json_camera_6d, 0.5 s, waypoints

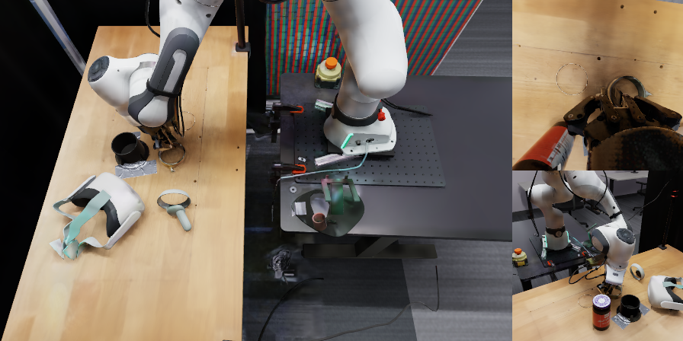R -265 -88 1033, 26 41 87, 10 89 -45, 30. Camera 904, -1 -45 -89
{"arm": {"position": [-0.265, -0.088, 1.033], "rotation": [0.960, -0.208, -0.188, 0.105, 0.888, -0.448], "gripper": 0.030}}

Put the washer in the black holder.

{"arm": {"position": [-0.232, -0.128, 0.920], "rotation": [0.952, -0.261, -0.159, 0.166, 0.878, -0.449], "gripper": 0.030}}
